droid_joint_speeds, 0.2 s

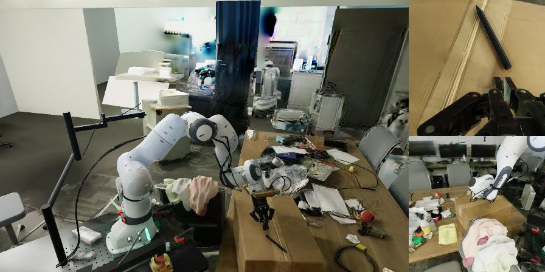R joints -4 45 -9 -104 -51 130 -41, 554 -253 280, -22 -66 -72, -95 30 1, 9. Camera -205 -900 1215, 48 78 -41, 85 -52 0

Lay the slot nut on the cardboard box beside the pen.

[0.02, 0.01, -0.01, 0.00, -0.03, 0.00, 0.03, 0.99]
